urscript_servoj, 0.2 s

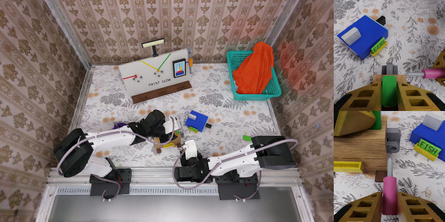R joints 94 81 30 -25 52 70, 112 -67 65, 77 23 -60, 29 -96 1, 15. L joints -55 80 38 -1 17 16, 188 -16 108, 20 -74 -65, -96 -26 0, 14. Camera -165 4 949, 49 2 -87, 0 -100 -3
servoj([1.6324, 1.4069, 0.5315, -0.4291, 0.9034, 1.2206]) # right
rq_move(213) # right
servoj([-0.9584, 1.3913, 0.6674, -0.0111, 0.2920, 0.2724]) # left
rq_move(216) # left

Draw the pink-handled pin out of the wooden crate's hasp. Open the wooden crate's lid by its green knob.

servoj([1.7167, 1.4137, 0.6123, -0.5128, 0.9016, 1.2511]) # right
rq_move(255) # right
servoj([-0.9584, 1.3907, 0.6651, -0.0073, 0.2920, 0.2719]) # left
rq_move(245) # left
